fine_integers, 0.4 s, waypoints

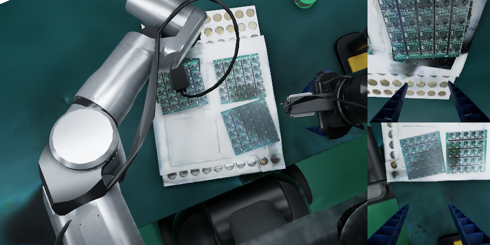R 205 -176 124, 5 20 -98, 97 -25 0, 72. L 473 42 58, 9 -2 -100, 14 99 -1, 73. Camera 221 106 877, 8 -3 -100, -38 -93 -1
20472,-17611,12428,-23753,-18421,-2509,7190,47276,4227,5843,2156,30382,-228,7321

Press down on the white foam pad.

20473,-17619,12423,-23778,-18396,-2501,7242,46854,4139,3064,2223,30387,-186,7212
